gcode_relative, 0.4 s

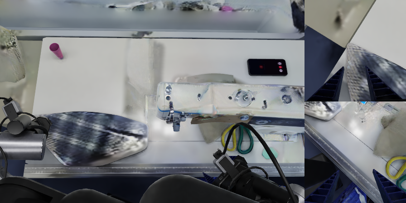R 250 -146 86, 26 52 -81, 89 -45 0, 75. L 174 468 52, 29 37 -88, 80 -60 1, 48. Camera 134 54 927, 29 7 -95, 34 -94 3

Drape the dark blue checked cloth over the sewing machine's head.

T1 G91 G1 X0.0 Y0.0 Z0.0 A0.0 B0.0 C0.0 S73.7
T2 G91 G1 X3.9 Y9.7 Z-24.8 A1.2 B-0.7 C0.3 S44.6
